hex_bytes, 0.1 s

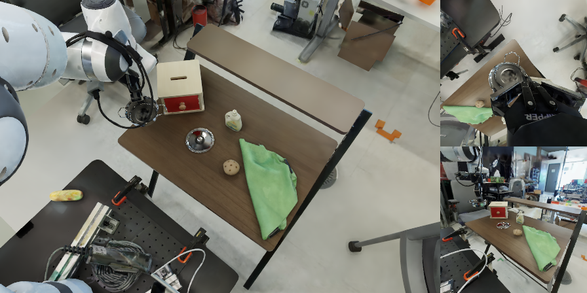R -250 751 555, 0 100 1, -27 -2 96, 8. Camera 915, 0 89 46, 100 0 0

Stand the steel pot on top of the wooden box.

7688887BE8087FA774FFF
